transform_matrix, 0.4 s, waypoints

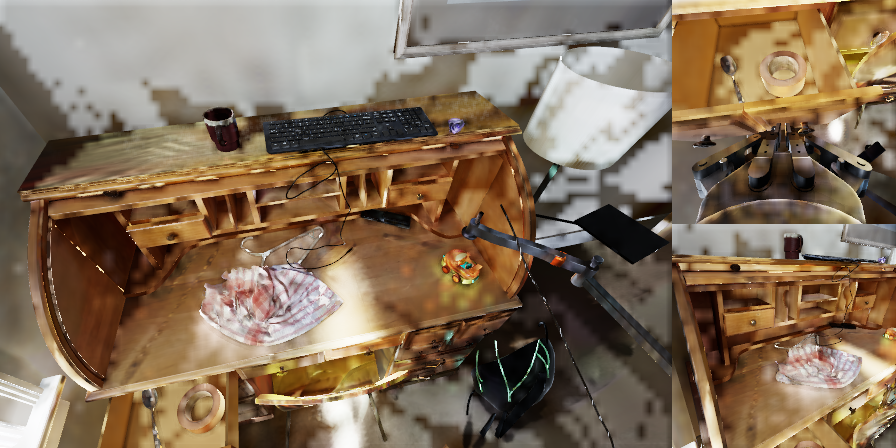R 302 348 94, 55 -7 -83, -14 -99 -1, 9. Camera 177 -14 1054, 66 -14 -74, -22 -98 -1
matrix: 0.824 -0.135 0.550 0.302 -0.116 -0.991 -0.069 0.348 0.554 -0.007 -0.832 0.094; gripper: 0.009

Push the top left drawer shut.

matrix: 0.809 -0.134 0.572 0.329 -0.112 -0.991 -0.074 0.347 0.577 -0.004 -0.817 0.091
